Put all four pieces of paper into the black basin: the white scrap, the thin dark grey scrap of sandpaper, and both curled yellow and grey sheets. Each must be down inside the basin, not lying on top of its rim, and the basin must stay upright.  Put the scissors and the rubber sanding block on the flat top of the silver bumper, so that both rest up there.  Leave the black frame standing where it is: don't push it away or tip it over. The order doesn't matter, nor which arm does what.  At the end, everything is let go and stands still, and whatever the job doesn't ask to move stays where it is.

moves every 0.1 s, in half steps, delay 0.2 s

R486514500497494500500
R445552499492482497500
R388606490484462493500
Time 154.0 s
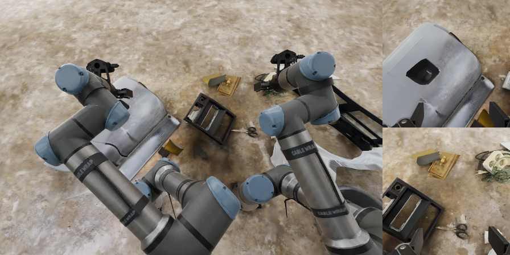C562 R583655376497587549600500506087 L425654365497588548600500507088

R332662470475440489500
R353644471479448490500
R329674445475436486500
R323694419472428483500
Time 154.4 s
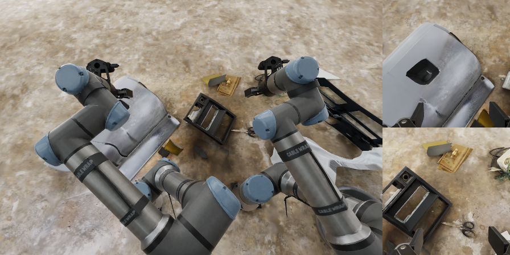C562 R569668374492591541597498522087 L425654365497588548600500507088

R359658429477442486500
R363666411476438484500
R384654406479442484500
R408630416483450486500
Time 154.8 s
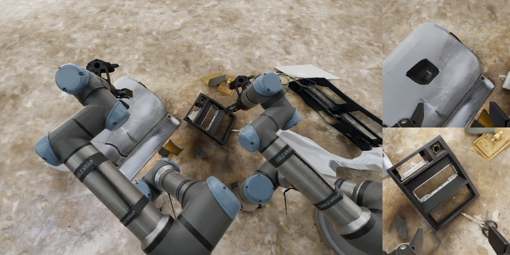C562 R550689366489595529588496547087 L425654365497588548600500507088

R438592438487464490500
R463556460493478493500
R482530479497488497500
R492514489499494499500
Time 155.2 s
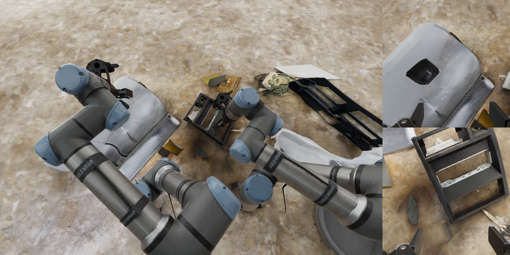C562 R540703357489597520577495563087 L425654365497588548600500507088

R494508494
R497502497
hold
hold
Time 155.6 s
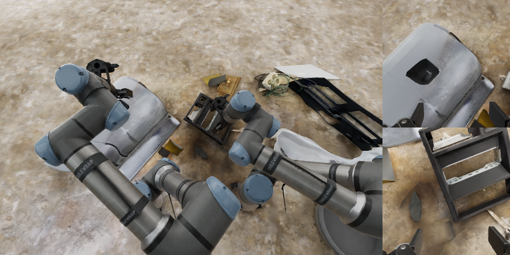C562 R539705356489598519576495565087 L425654365497588548600500507088

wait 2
R490512501499498499500
R465548499494490497500
R429598491489478491500
R398656477484466487500
R384702457480456483500
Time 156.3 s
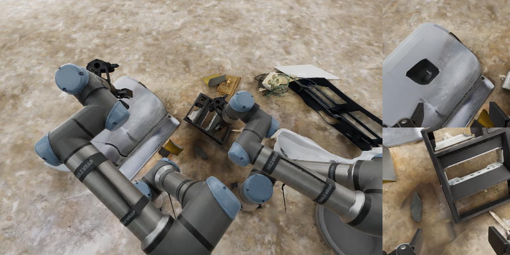C562 R536708356489598518574496567087 L425654365497588548600500507088

R386730436477452480500
R418684443482462484500
R436680433482462484500
R458658432483466486500
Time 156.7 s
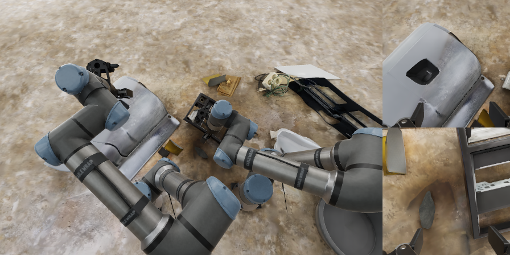C562 R522732351494599508560497580087 L425654365497588548600500507088

R472632441486472489500
R483592455492480492500
R492556472494488494500
R497530483497494497500
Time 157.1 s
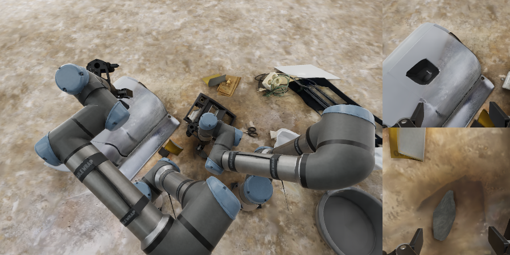C562 R517749344498600502549499587087 L425654365497588548600500507088

R500516492
R501508496
R501504499
hold
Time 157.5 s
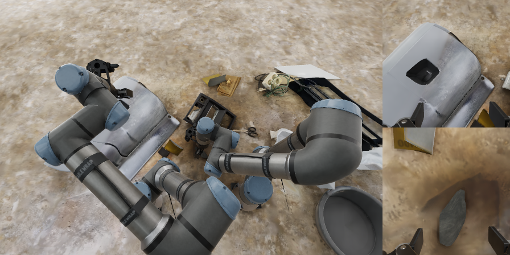C562 R517753342499600500547500588087 L425654365497588548600500507087

hold
hold
hold
R499508501500500500483
R497518503500502500483
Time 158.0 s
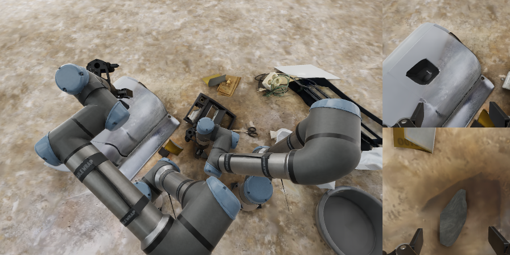C562 R517753341500600500547500588087 L425654365497588548600500507087

R497528503500502500483
R497534503
R499526501500502500494
R499526501
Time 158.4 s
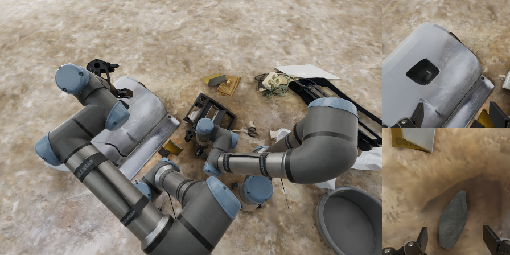C562 R516755342500600500547500588070 L425654365497588548600500507087

R500526500
R500524500
R500524500
R500516500
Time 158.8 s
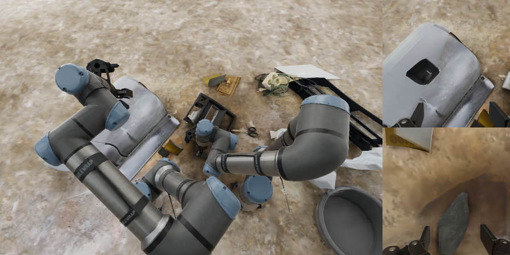C562 R516759342500600500547500588070 L425654365497588548600500507087

R500512500
R500506500
hold
R500502500500502500469
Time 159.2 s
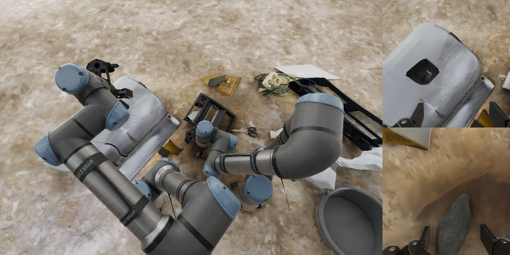C562 R516760342500600500548500588070 L425654365497588548600500507087

R500500500500502500469
R500500500500500500469
hold
R500500500500500500481
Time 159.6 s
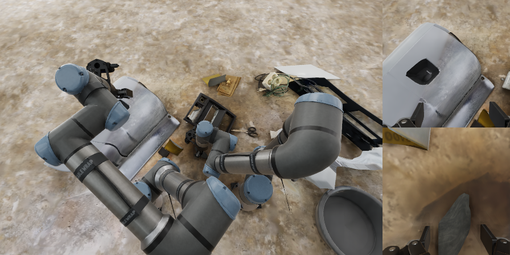C562 R516761342500600500548500588058 L425654365497588548600500507087

hold
hold
hold
hold
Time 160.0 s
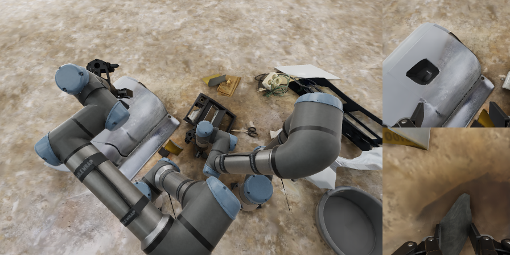C562 R516761342500600500548500588041 L425654365497588548600500507087

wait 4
R500490500
R500480500
R500470500
R497462500
R497458500
R497458500
R497466500
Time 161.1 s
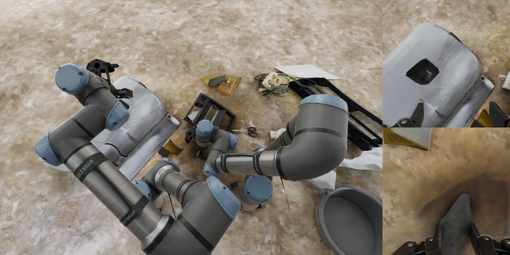C562 R517757342500600500548500588041 L425654365497588548600500507087

R499476501
R499486501
R499492501
R499496501
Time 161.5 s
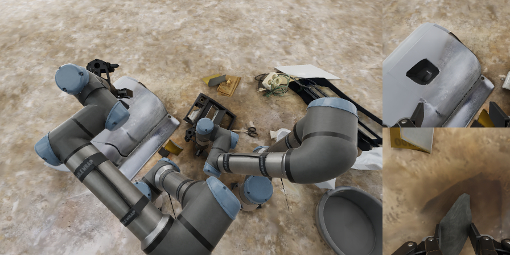C562 R516754342500600500548500588041 L425654365497588548600500507087

R499496501
hold
hold
hold
hold
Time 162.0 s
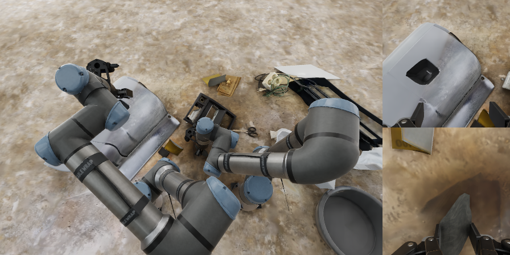C562 R516753342500600500548500588041 L425654365497588548600500507087

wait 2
R500490500
R500478500
R500466500
R500458500
R500454500
R500464500
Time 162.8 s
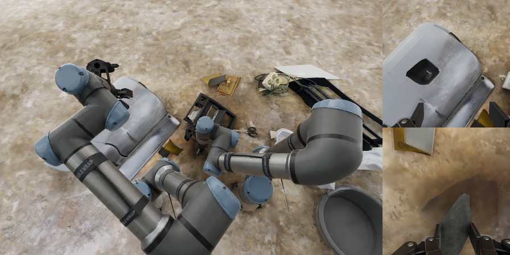C562 R516750342500600500548500588041 L425654365497588548600500507087

R500474500
R500486500
R500492500
hold
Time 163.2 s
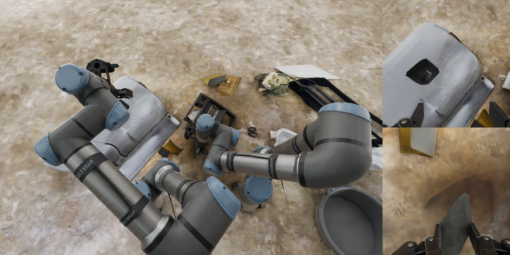C562 R516746342500600500548500588041 L425654365497588548600500507087

hold
hold
hold
hold
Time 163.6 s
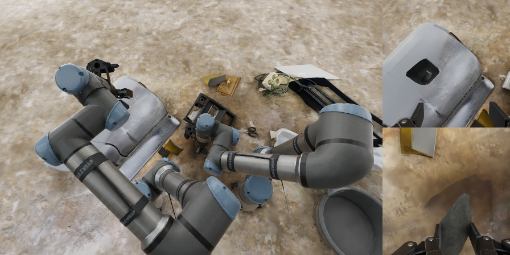C562 R516745342500600500548500588041 L425654365497588548600500507087

R506490511500504500500
R524464541500518500500
R554422582500538500500
R597374620500558500500
R644330644500576500500
R627356616500562500500
R658338608500568500500
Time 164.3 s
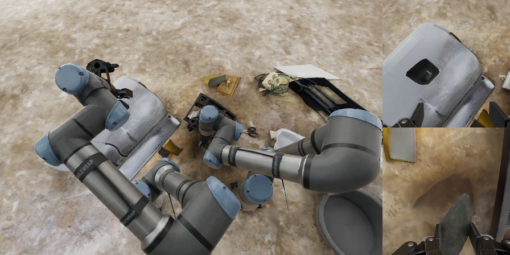C562 R523735353500600500562500578041 L425654365497588548600500507087

R678334588500568500500
R644368562500554500500
R647372545500552500500
R620398527500540500500
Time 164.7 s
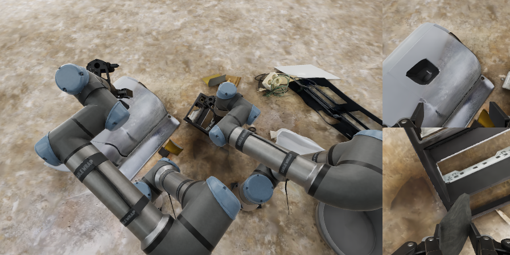C562 R542716366500600500582500558041 L425654365497588548600500507087

R586428516500528500500
R555454507500518500500
R530476504500510500500
R514488503
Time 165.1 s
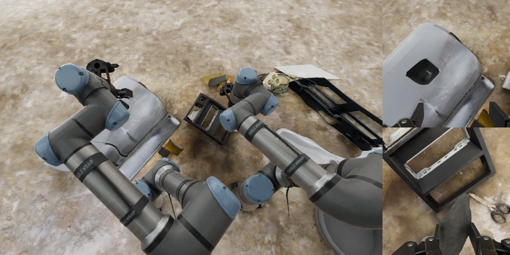C562 R556704369500600500590500544041 L425654365497588548600500507087

R507496501
hold
hold
hold
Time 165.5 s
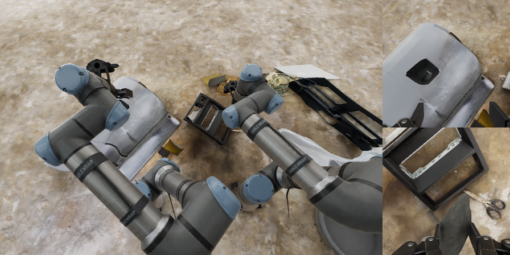C562 R557703369500600500591500543041 L425654365497588548600500507087

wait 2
R503500500
R517500506500506500500
R540500511500514500500
R569500518500524500500
R600500524500536500500
R633500526500546500500
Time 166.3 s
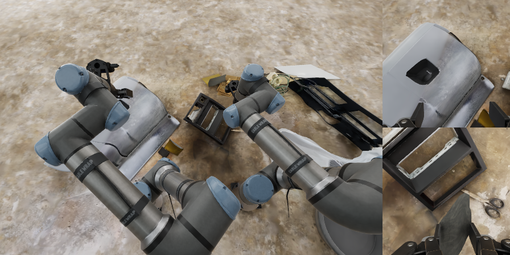C562 R561703370500600500592500539041 L425654365497588548600500507087

R664500523500556500500
R694500516500564500500
R719500502500572500500
R742500485500578500500
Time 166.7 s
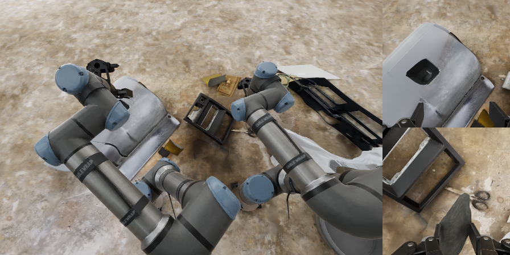C562 R577703373500600500598500520041 L425654365497588548600500507087

R759500462500584500500
R704500464500566500500
R711500442500570500500
R718500418500574500500
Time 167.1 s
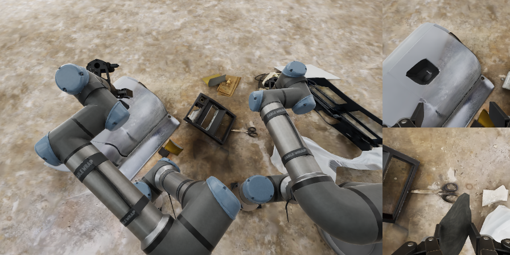C562 R606703371500600500599500487041 L425654365497588548600500507087

R741502387500582500500
R691502403500566500500
R697502377500570500500
R695502353500574500500
